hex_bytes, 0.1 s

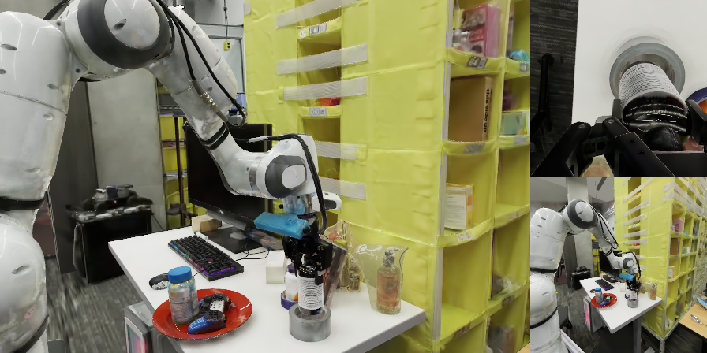R 90 363 808, 7 100 3, -66 2 75, 59. Camera 503, -1 14 99, 100 4 0

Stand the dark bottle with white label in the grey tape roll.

800800800800800800C61
